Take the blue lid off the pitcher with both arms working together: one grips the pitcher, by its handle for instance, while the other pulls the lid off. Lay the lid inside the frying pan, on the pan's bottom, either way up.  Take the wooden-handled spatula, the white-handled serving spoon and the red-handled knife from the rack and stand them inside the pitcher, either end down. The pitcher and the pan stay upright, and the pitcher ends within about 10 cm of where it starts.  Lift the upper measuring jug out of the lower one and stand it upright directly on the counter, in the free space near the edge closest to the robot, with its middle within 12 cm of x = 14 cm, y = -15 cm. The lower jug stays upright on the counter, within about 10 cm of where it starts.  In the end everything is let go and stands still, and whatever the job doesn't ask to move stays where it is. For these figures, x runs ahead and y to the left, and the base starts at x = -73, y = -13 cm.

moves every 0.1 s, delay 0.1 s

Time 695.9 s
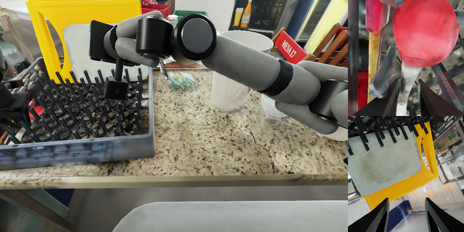C546 R457547352443545569418459459044e572549307 L383602339499600502594500533024e432518286

hold
hold
hold
hold
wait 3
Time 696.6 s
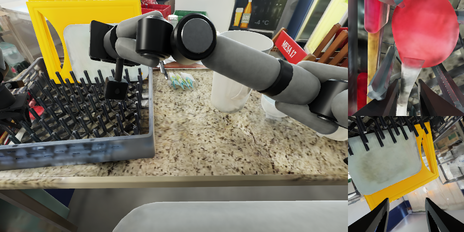C546 R457547352443545569418459459044e572549307 L383602339499600502594500533024e432518286

hold
L500500500500502500476
L500499500500505500476
L500499500500506499480
L500499500500506500480
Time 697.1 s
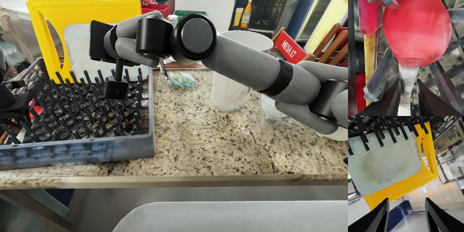C546 R457547352443545569418459459044e572549307 L383602339500600502596500529020e432517285

L500498500499504500481
L500496499499504500490
L500492499499504500490
L499488499500505500490
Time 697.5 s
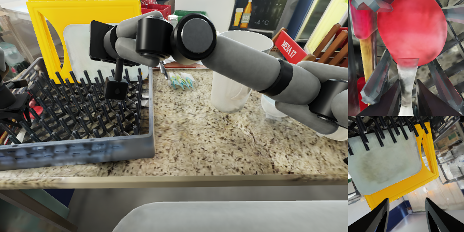C546 R457547352443545569418459459044e572549307 L383602339500600502597499523019e431516285

L500488499500505500490
L500488499500503500490
L499491499
L499494500
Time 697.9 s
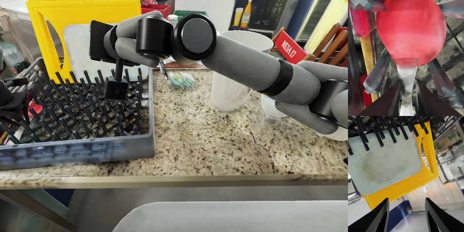C546 R457547352443545569418459459044e572549307 L383600339500600501598499518019e431515283

L499496499
L499497499
L499497500
L499497500
L500497500
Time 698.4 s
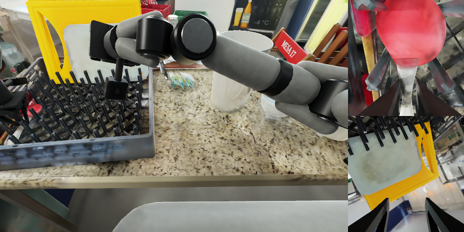C546 R457547352443545569418459459044e572549307 L383599338500600501598499518019e431514283

L500498500
L500498500
hold
hold
